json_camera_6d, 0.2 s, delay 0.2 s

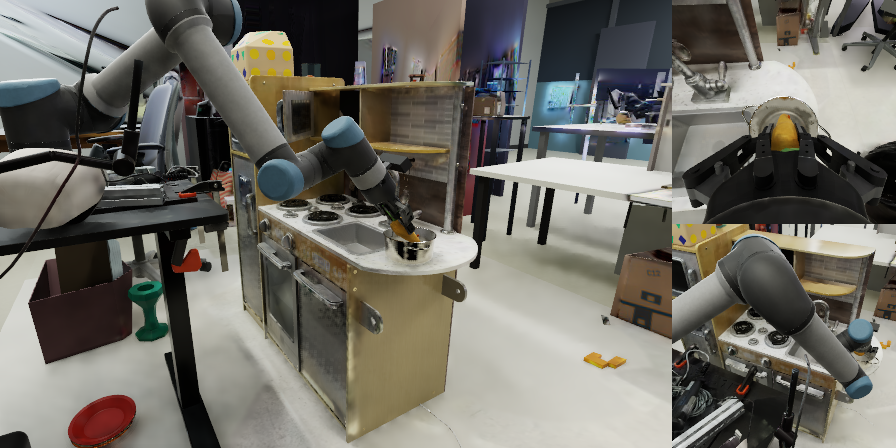R 163 2 945, 54 66 52, 48 26 -84, 33. Camera 437, 0 -95 -30
{"arm": {"position": [0.163, 0.002, 0.945], "rotation": [0.691, -0.701, 0.178, 0.481, 0.262, -0.837], "gripper": 0.033}}

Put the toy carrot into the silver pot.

{"arm": {"position": [0.164, 0.006, 0.948], "rotation": [0.689, -0.703, 0.178, 0.482, 0.260, -0.837], "gripper": 0.000}}
